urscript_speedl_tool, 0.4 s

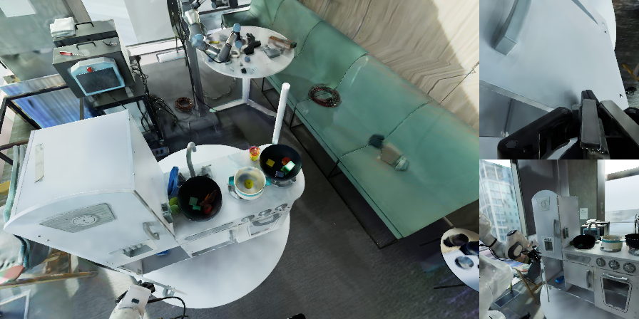R -363 936 83, -22 82 52, -93 -1 -38, 1. Camera 1284, 0 82 57, 100 0 0

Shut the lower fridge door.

speedl(in_tool([-0.066, -0.034, 0.052, 0.09, -0.23, 0.12]), a=5)
rq_move(254)
